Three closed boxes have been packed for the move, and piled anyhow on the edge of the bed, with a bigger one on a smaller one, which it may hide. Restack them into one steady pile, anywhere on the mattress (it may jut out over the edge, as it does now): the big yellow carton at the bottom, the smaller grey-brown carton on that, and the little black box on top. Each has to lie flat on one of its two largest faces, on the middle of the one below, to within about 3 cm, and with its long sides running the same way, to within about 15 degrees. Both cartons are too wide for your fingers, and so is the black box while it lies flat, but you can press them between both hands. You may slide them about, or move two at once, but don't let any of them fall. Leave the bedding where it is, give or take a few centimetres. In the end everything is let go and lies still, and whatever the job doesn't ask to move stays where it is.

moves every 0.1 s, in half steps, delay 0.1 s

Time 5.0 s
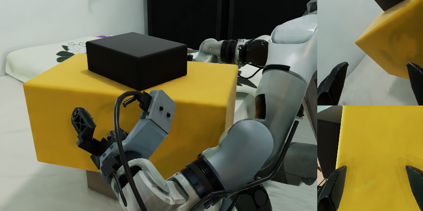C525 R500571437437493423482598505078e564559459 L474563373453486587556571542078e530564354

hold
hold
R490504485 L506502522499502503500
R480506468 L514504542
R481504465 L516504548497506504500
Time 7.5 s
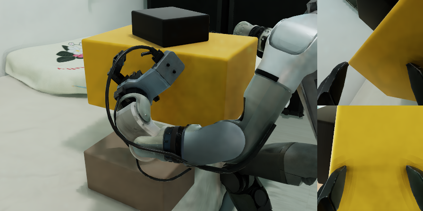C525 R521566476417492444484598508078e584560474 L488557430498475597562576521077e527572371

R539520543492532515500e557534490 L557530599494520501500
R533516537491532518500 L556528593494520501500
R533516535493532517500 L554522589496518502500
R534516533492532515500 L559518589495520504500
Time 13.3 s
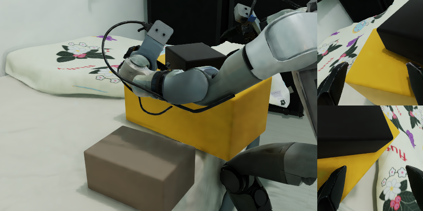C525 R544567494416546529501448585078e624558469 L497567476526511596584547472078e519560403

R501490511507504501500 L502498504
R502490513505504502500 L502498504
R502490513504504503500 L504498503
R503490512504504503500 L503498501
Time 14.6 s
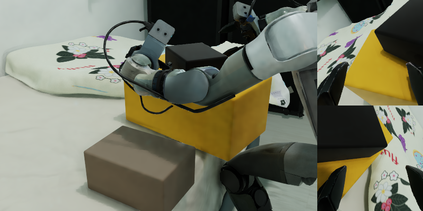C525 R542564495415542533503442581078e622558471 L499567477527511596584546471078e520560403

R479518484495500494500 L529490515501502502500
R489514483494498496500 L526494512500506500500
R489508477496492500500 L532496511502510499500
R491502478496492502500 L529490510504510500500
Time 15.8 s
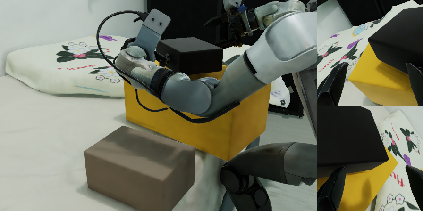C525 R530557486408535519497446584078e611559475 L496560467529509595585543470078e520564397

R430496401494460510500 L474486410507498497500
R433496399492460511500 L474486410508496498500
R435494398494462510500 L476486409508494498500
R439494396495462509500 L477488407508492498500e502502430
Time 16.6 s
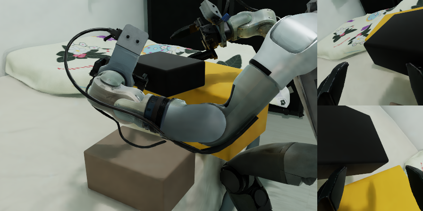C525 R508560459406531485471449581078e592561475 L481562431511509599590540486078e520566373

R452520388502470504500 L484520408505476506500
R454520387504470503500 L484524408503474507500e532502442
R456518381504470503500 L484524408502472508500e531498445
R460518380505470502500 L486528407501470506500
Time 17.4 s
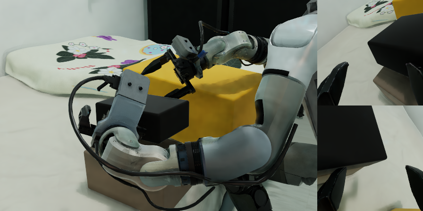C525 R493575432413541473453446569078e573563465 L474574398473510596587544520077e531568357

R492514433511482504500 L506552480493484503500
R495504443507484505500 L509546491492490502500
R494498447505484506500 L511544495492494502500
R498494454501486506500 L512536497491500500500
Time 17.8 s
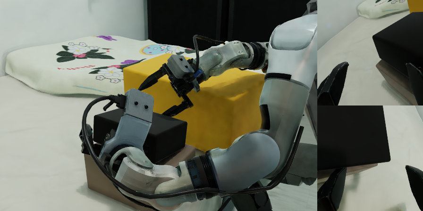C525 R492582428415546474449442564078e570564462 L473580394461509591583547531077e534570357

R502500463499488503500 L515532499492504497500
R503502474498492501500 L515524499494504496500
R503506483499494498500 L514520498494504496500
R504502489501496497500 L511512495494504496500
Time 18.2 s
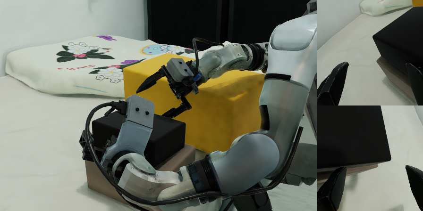C525 R491583428415546475449440562078e570564461 L473582393458510590582548532077e534571358

R505496496501498497500 L506508490495502498500
R512496507 L497506475
R520492519 L487506460
R516490510496494502500 L485502460
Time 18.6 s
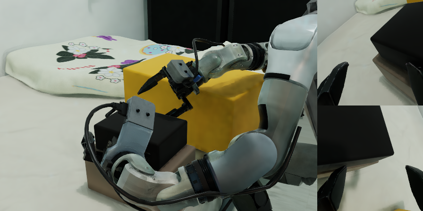C525 R493585431416549476448441562078e570564462 L473583393462513592583548528077e533570359

R506486495497494504500 L495508467499494498500
R501486484497494504500 L501508479
R501490488 L501504484
R501490488 L500502487
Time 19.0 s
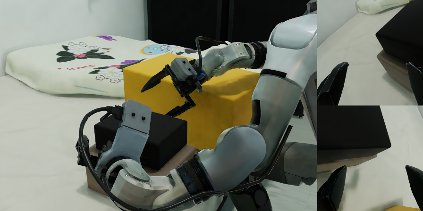C525 R494584433416548475448440561078e573564464 L472584391462512592583548528078e530568360

R501492488 L499502485
R501494493 L499502489
R500496496 L499502494
R499496498 L501502497
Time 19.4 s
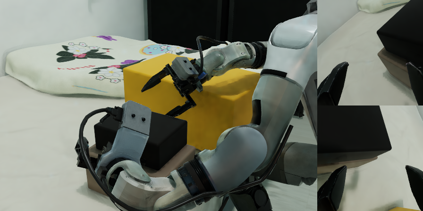C525 R494584432416547474447441561078e573564464 L472584389461512591583548529078e530568359

hold
hold
hold
hold
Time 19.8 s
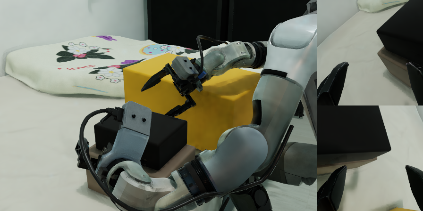C525 R494583431416547474448440561078e572563464 L472584389460513591583548529078e531568358

R486498518514498491500 L497506484484490512500
R475498536527496482500 L493514468466480525500
R467510547536496474500 L501526466454480538500
R470524548535496467500 L508530471454482542500
R473544535533488466500 L524544471453488545489
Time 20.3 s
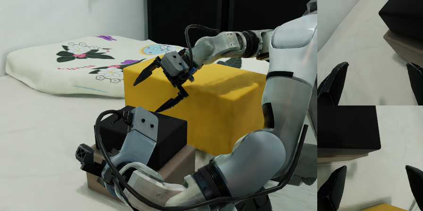C525 R489582436422558478439437549078e566556464 L471587383448523582571565527078e536568354

R477558527529480468500 L539552470452494548489
R486574509517474476500 L552566484457508550485
R496580500507474481500 L562576495463518551490
R503570492494482492500 L558580519476528547495
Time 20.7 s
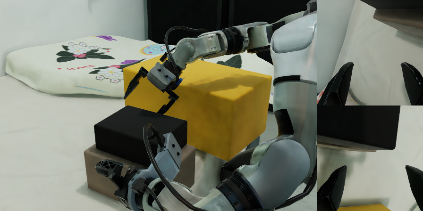C525 R486591437436573477424443532078e560551459 L477596379437525573545589509061e542570352

R506558488488490499500 L551574537484534545500
R506542486486494502500 L536564543489530537500
R505532487488496503500 L524546541492524535500
R504518494493498503500 L516532523493514519500
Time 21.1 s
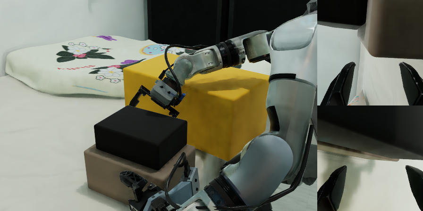C525 R487600433439572467421447530078e559555455 L483605386444513582517598497059e537570354

R501510502 L513522505494508505500
L509514496
R501504506 L505510497
R502504504 L506508499
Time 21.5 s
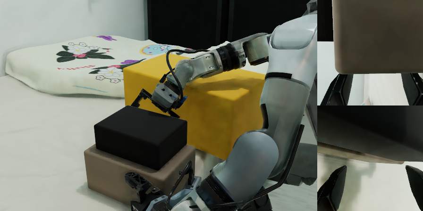C525 R487602433438570464421447531078e560556454 L484607388447511584511599494059e534570357

L505506497
R500504504 L503504501
R502504504
R501504506
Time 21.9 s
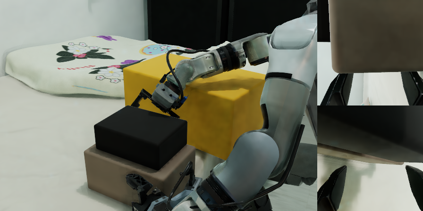C525 R487602433438570464421447531078e560556454 L485608387448512584511599493059e534570357

hold
hold
hold
hold
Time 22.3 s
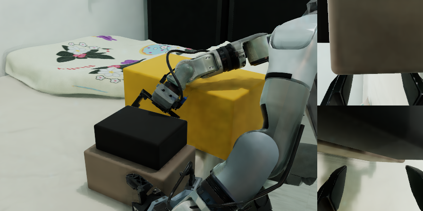C525 R487602433438570465421447531078e559556454 L485608388448512584512599493059e535570357

R495500489 L505508511
R488500479 L509516522
R485496469498498501500 L511510528
R488492466496496502500 L510502524
R495486453493490503500 L511498528504506498500
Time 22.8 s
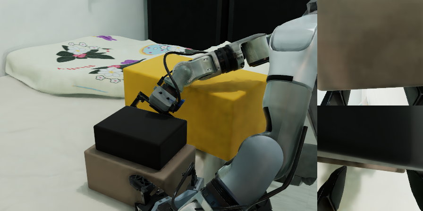C525 R485603430439571465421447531078e558556450 L486610390446512583512599493059e537571358

R499478434487484506500 L512498530505510497500e496496497
R500472427486482507500 L508490530509508500500e490494498
R499466420485480510500 L503482530512508503500
R499442425472476516500 L502460528514512502500
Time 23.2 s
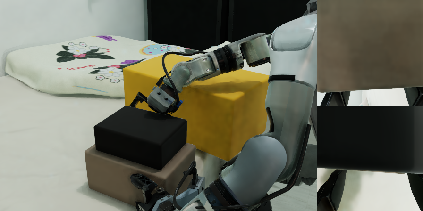C525 R485603430439571466421447532078e557555449 L486610391446513583512599492059e538571356

R500420431462474523500 L502438528513520500500
R496402437451472528500 L500420531514526502500
R495398444450472531500 L494414534514526502500
R491396458454478533500 L492410539514524502500
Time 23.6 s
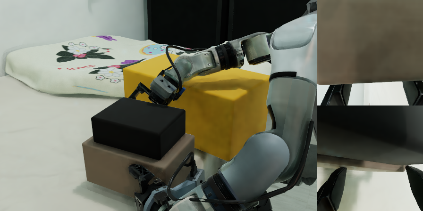C525 R484595430435561455424446536078e559555453 L486604391452512587511599492059e537568353

R489390468456484537500 L490406545514522502500
R487392473457492536500 L487406546514520502500
R486396476457494534500 L487408546512518503500
R486404476457498530500 L490412545512516503500
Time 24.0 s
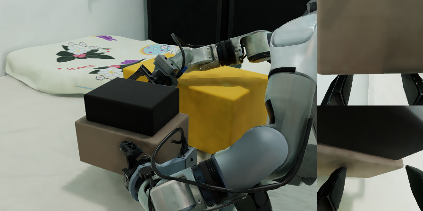C525 R482584435427542446433443547078e560555456 L482592394459512590512599492059e535565351

R487410477457500525500 L492416544512514506500
R489414481455500522500 L496418546512514506500
R491416486455502522500 L498416550511514508500e486486498
R500412509465500519500 L506412573512524507500e476484505
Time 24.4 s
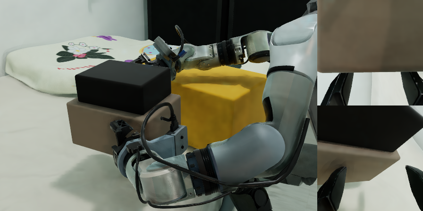C525 R479575440418523447443450565078e561555458 L478583398461512591512599492059e533564351

R509408527477496518500 L514408593512532506500
R518400533493486512500 L530404603513538505500
R526398532503480507500 L545402598512540503500
R537398531505478506500 L555402596514538502500
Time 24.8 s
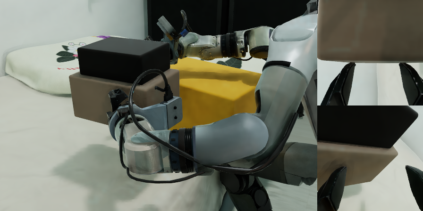C525 R481564454415516451449453572078e565553464 L479572411473511596511599492058e528561353

R542404531503480505500 L559406594512534503500
R552424535498484505500 L564424596512532503500
R560440542497488504500 L569438598512530503500
R567456543495490504500 L574454598511530504500
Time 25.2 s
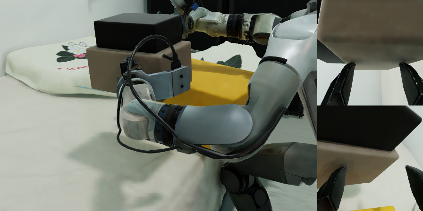C525 R490554468416520450447452570078e570548472 L486561427489509599511599492058e524559356

R568466545494492505500 L576462597510528502500
R572470543493496508500 L578468593510528502500
R572470543493498508500 L583468589511528504500
R575468539497498508500 L587470584511528504500
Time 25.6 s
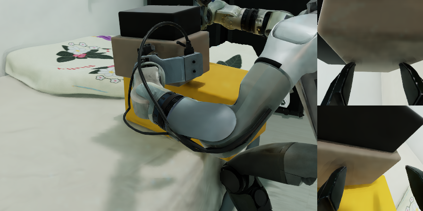C525 R504552483414522454449455573078e581547478 L497559443503509600512599491058e521562363

R575470541499500507500 L591470583511528504500
R575472541504502505500 L593472582511526504500
R573472540506504504500 L592470580512526506500
R555488531505504502500 L580482568512520506500
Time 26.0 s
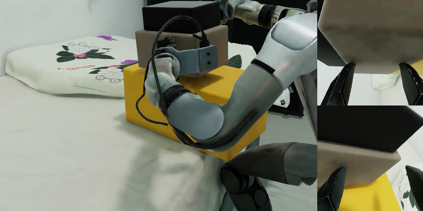C525 R520552497411526462454455577078e591547481 L509559457514508599512599491058e520566372

R537504522502502499500 L568496558510516506500
R515516504499498498500 L549508536510510506500
R502524490499496498500 L536512525510508506500
R492522479497492499500 L528510513510506506500
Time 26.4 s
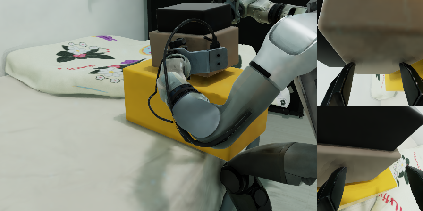C525 R528555504410531469458457580078e596546482 L516563464517508598511599490058e522569378

R487518477498492501500 L528504511509506505500
R488516479498492501500 L524504508506506504500
R491516482500492500500 L521504507502508504500
R497512488499496498500 L514502506500506504500
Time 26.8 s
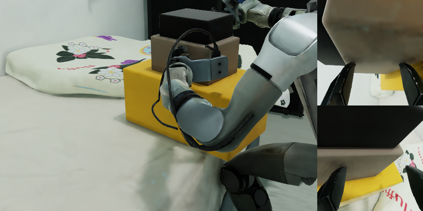C525 R528560504411534470457458580078e597547481 L516567465515507599511599491058e523570378

R500512496500498496500 L511506504497504504500
R504508500498500496500 L505502502
R508504507498502496500 L502498499497502504500
R515504513 L497496493
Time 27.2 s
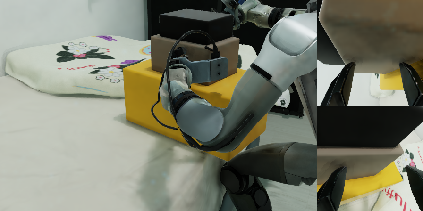C525 R528560504411535470457458580078e596547481 L516568465515508599510599491058e523570378

R523502520 L491492486
R517498516 L491484491505502502500
R510494511 L489482496507500501500
R504496505 L496482502507500501500
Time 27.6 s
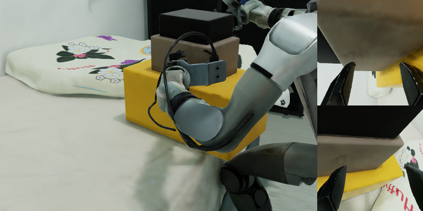C525 R531561506412536470456459580078e596547481 L515570463517511598509599487058e523569377

R502496504 L496484502
R502494504 L497482504
R504494503 L497482504
R504494503 L497486504
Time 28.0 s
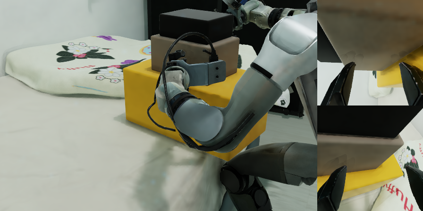C525 R531561506412536470456459580078e595547481 L515569463517510598509599488058e523569377

R501496502 L499488503
L501492502
L503496501
hold
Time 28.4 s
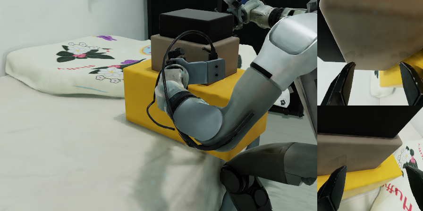C525 R531561507411536470457459580078e596547481 L514568463517508598509599490058e522569377

hold
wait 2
R526500499 L506490466
R550500498 L513480434
R566496495 L518466409500500500513
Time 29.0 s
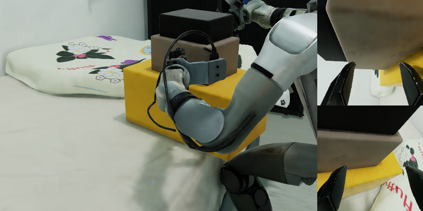C525 R534562507411536471457459581078e598547481 L515567459516509598509599490058e523569374

R567490492 L521456405503502501513
R560488491 L519458415503502501514
R549488492 L517462430504502500509
R526488494 L509476460
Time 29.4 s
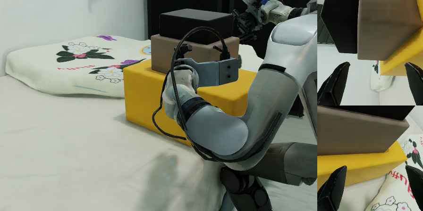C525 R546562506412536471457460581078e609547480 L518562443516509598510599489075e527566359

R511492499 L505488482
R502496499 L500496496
hold
L499504498
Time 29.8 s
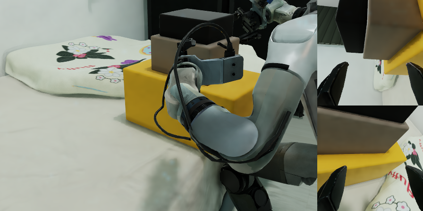C525 R548561506411535470457459580078e611546480 L519559440517507598509599491078e529564356

L499506498
L499506498
L499504498
hold
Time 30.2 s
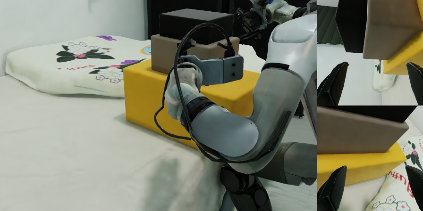C525 R549561506411535470457459580078e611547480 L519559440517507598509599491078e529564355

hold
hold
hold
hold
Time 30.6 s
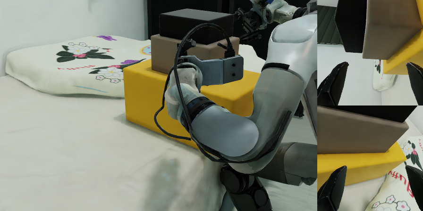C525 R549561506411535470457459580078e611547480 L519559440517508598509599491078e529564355

hold
hold
hold
hold
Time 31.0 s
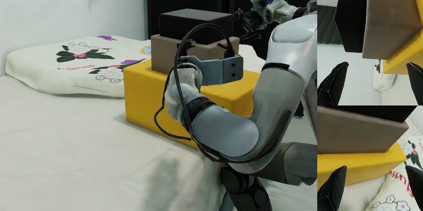C525 R549561506411535470457459580078e611547480 L519559440517508598509599491078e529564355

hold
hold
hold
hold
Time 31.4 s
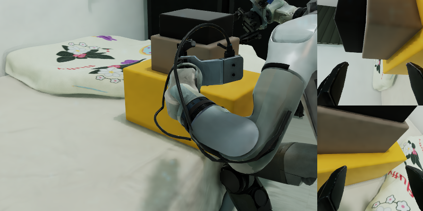C525 R549561506411535470457459580078e611547480 L519559440517508598509599491078e529564355

done
